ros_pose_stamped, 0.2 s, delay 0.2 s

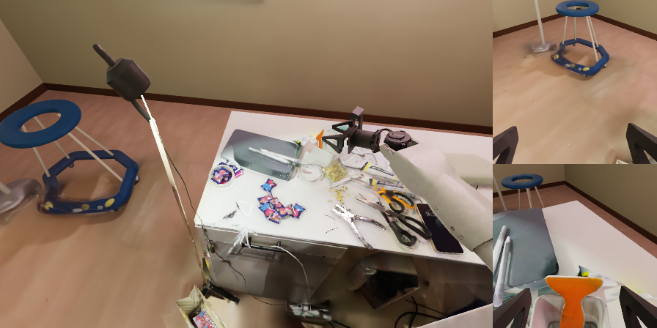R 496 -645 128, 94 18 -30, 19 -98 0, 74. L 440 249 87, 93 0 -36, -1 -100 -2, 89. Base. Head -40 48. Camera 185 8 697, 51 -43 -74, -64 -76 0
right_pose: {position: {x: 0.4959, y: -0.6452, z: 0.1283}, orientation: {x: -0.801, y: -0.076, z: -0.591, w: 0.055}}
right_gripper: {position: 0.0745}
left_pose: {position: {x: 0.4399, y: 0.2486, z: 0.0873}, orientation: {x: -0.825, y: 0.011, z: -0.564, w: 0.005}}
left_gripper: {position: 0.0893}
base: {forward: 0.0000, left: 0.0000, turn_left: 0.000}
head: {pan: -0.703, tilt: 0.839}

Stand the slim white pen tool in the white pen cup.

right_pose: {position: {x: 0.4847, y: -0.6431, z: 0.1560}, orientation: {x: -0.807, y: -0.074, z: -0.584, w: 0.053}}
right_gripper: {position: 0.0753}
